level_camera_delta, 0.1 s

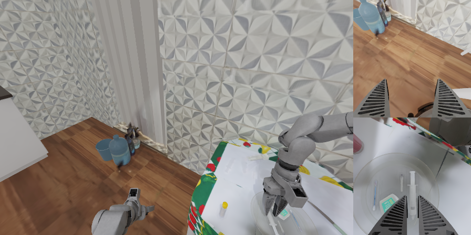R 390 656 289, -2 98 -20, -100 0 10, 27. L -194 844 396, 2 86 51, 100 -2 -1, 119. Base. Camera 692, 0 54 84, 100 0 0

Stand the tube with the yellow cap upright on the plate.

R500488500500500500504 L500500500 B500500500
